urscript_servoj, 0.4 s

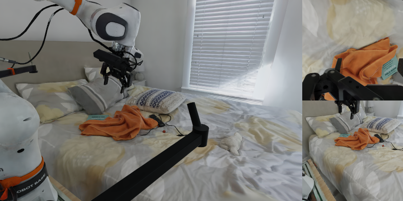R joints -4 -25 -6 -140 19 110 -28, 400 8 394, 0 35 -93, -19 92 35, 89. Camera -113 -538 585, 79 52 -32, 55 -84 0
servoj([-0.0634, -0.4423, -0.1109, -2.4443, 0.3236, 1.9212, -0.4908])
rq_move(0)

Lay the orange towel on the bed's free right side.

servoj([-0.1838, 0.0982, -0.0675, -2.2047, 0.7516, 1.9891, -0.7497])
